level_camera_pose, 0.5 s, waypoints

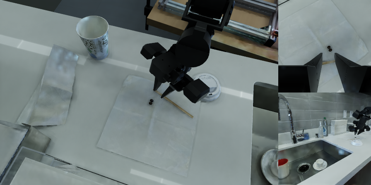R 64 465 245, -37 87 -32, -64 1 77, 25. Camera 516, 1 89 46, 100 -2 0
R516616311463587468436501577025

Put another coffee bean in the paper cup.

R511623309470587461422501562024
